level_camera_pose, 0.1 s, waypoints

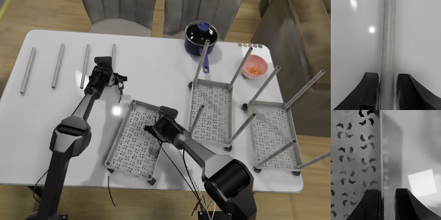R 67 864 354, 7 97 22, 96 -1 -28, 12. L -175 900 638, -2 84 54, 100 0 3, 16. Camera 919, 7 88 48, 100 -8 0
R517716339507597522596499472012 L456725409498584554600500503016

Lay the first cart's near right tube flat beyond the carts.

R517716338508597522596498472034 L456727409498585553600500503021
